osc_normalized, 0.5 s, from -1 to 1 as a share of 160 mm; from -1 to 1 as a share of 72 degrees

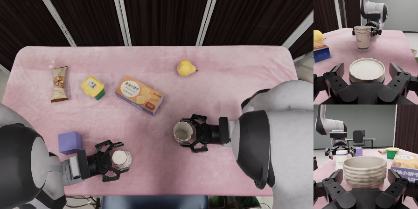R 401 -102 78, 5 100 -1, 100 -5 -2, 85. L 310 112 65, 32 -92 -21, -95 -32 -1, 85. Camera 212 -18 839, 37 2 -93, 2 -100 -1

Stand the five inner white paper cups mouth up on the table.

[-0.003, -0.146, 0.254, -0.003, -0.002, 0.003, -1.00, -0.087, 0.259, 0.198, 0.000, 0.000, 0.000, -1.00]
